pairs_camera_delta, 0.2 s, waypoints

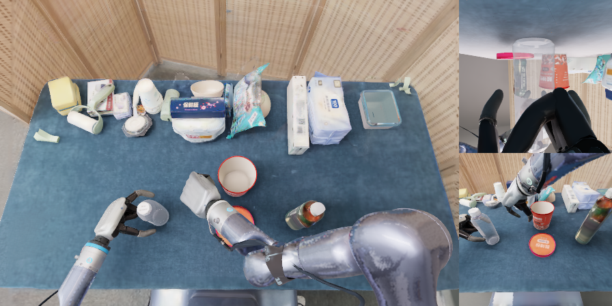R -56 130 711, 4 53 85, -79 -50 35, 48, tips -30 87 129, -37 133 136, -34 79 81, -47 80 67, -56 85 47. L -220 169 741, 97 -7 23, -15 -93 35, 87, tips 29 71 135, 39 151 135, 33 86 75, 49 85 63, 61 85 46. Camera 828, 1 -36 -93

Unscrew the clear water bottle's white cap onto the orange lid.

R: position x=-50 y=-26 z=-40 rotation rx=-2.5 ry=+3.7 rz=+7.9 grip=+7 thumb thumb_x=+0 thumb_y=+1 thumb_z=-1 index index_x=+0 index_y=-1 index_z=+0 | L: position x=+6 y=-1 z=-1 rotation rx=-0.1 ry=+0.6 rz=-0.2 grip=-45 thumb thumb_x=-3 thumb_y=+14 thumb_z=-8 index index_x=+2 index_y=-17 index_z=+0
